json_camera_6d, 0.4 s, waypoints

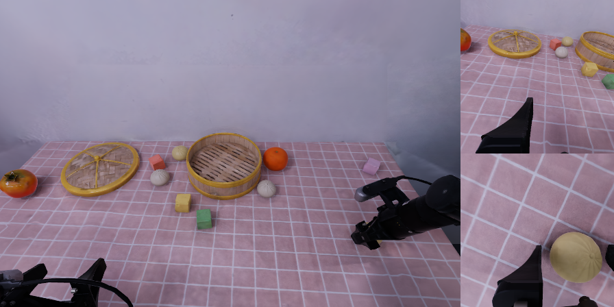R 329 184 544, -11 51 85, 93 -25 27, 77. L -266 192 381, 3 -30 95, 99 -11 -6, 100. Camera 522, 0 -74 -67
{"right": {"position": [0.329, 0.184, 0.544], "rotation": [-0.352, -0.822, 0.448, 0.930, -0.252, 0.269], "gripper": 0.077}, "left": {"position": [-0.266, 0.192, 0.381], "rotation": [-0.120, -0.949, -0.291, 0.992, -0.107, -0.063], "gripper": 0.100}}

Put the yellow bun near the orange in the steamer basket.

{"right": {"position": [0.328, 0.181, 0.542], "rotation": [-0.352, -0.822, 0.448, 0.930, -0.251, 0.269], "gripper": 0.000}, "left": {"position": [-0.266, 0.192, 0.381], "rotation": [-0.120, -0.949, -0.291, 0.992, -0.107, -0.063], "gripper": 0.100}}
